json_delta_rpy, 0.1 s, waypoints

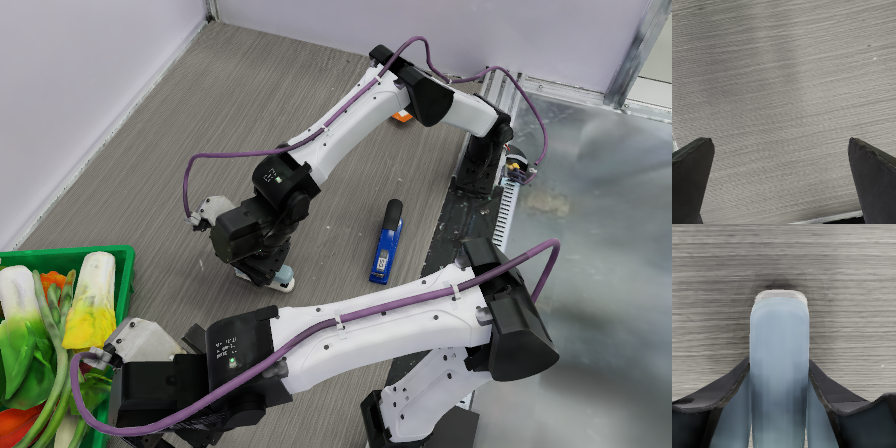R 306 106 23, 45 -2 -89, 1 -100 3, 29. L 241 400 167, 55 -12 -83, -17 -98 3, 86. Camera 4 561 868, 20 -57 -80, -94 -34 0

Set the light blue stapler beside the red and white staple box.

{"right": {"position": {"x": 14.1, "y": -3.2, "z": -0.3}, "rotation": {"roll": 0.8, "pitch": -1.8, "yaw": -3.1}, "grip": 0.00}, "left": {"position": {"x": -0.8, "y": 0.4, "z": -1.1}, "rotation": {"roll": 0.2, "pitch": 0.0, "yaw": 0.6}}}
